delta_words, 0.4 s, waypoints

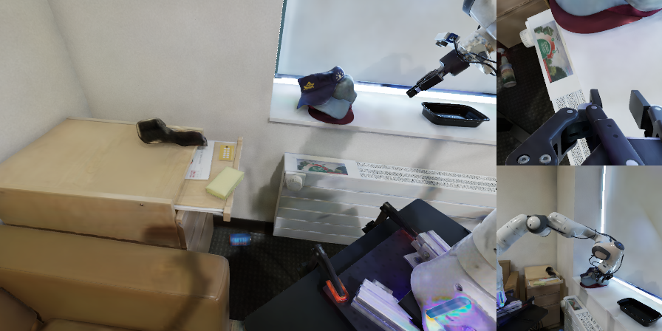R 608 309 837, -57 82 12, 46 19 87, 36. Camera 485, 4 63 77, 100 -6 0

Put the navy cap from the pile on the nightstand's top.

R left 116 up 7 away 20 tipnear 9 cw 14 tipleft 26 close 1
